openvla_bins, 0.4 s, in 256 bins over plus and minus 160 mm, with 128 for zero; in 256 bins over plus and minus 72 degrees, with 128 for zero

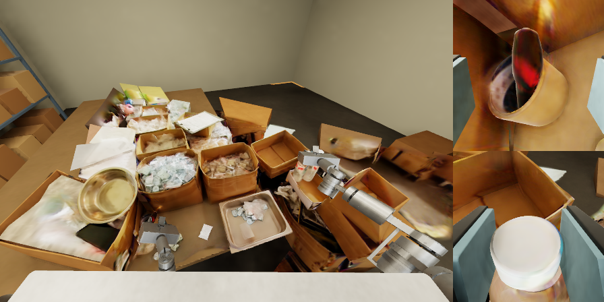R 448 12 839, 13 -25 96, 99 9 -12, 32. L -349 353 768, -51 -8 86, 79 36 50, 61. Base. Camera 880, -1 -76 -65

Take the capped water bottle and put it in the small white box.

127 130 129 128 128 128 0 128 128 128 128 128 128 186 128 128 128
